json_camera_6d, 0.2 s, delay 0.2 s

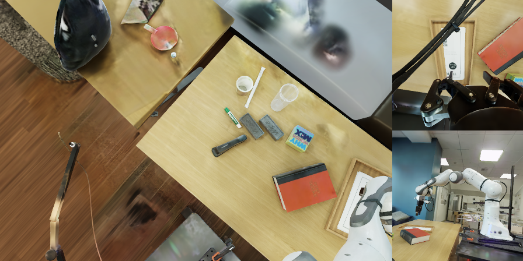R 705 276 1150, 1 17 98, -89 -45 9, 88. Camera 1341, 0 -20 -98
{"arm": {"position": [0.705, 0.276, 1.150], "rotation": [-0.460, 0.876, -0.148, -0.888, -0.450, 0.093], "gripper": 0.088}}

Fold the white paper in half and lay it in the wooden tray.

{"arm": {"position": [0.696, 0.283, 1.141], "rotation": [-0.455, 0.871, -0.183, -0.890, -0.445, 0.093], "gripper": 0.088}}
